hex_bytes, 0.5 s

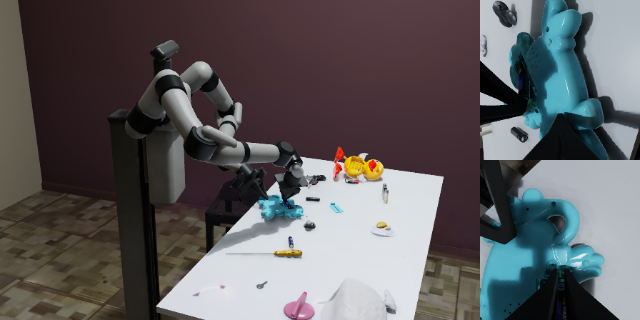R 154 762 1718, -20 89 42, 92 1 40, 6. L 90 770 1738, 62 63 -46, -64 75 16, 0. Base. Camera 807, 0 34 94, 100 0 0

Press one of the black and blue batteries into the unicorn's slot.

7B17FB83D8068187E9F00800800800800800800FFF800800800
